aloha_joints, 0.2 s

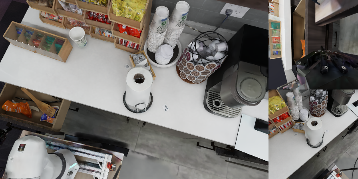R joints 99 46 1 -122 -53 116 66, 83 395 120, 77 -31 -57, -59 1 -81, 1. Camera 199 -334 1177, 27 6 -96, 23 -97 0
[1.736, 0.795, 0.016, -2.124, -0.921, 2.033, 1.150, 0.01]

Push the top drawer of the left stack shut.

[1.761, 0.881, -0.023, -2.037, -0.955, 1.992, 1.178, 0.00]
